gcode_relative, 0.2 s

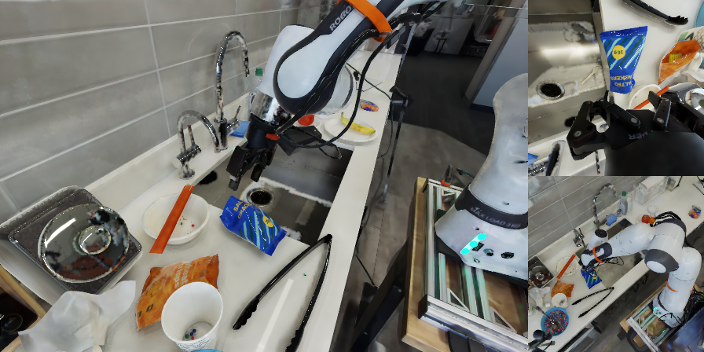R 522 232 291, 17 30 -94, 8 95 31, 88. Camera 272 637 677, 35 -72 -60, -88 -48 6

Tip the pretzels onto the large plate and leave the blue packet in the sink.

G91 G1 X3.4 Y6.6 Z-23.2 A0.0 B0.0 C0.0 S88.4
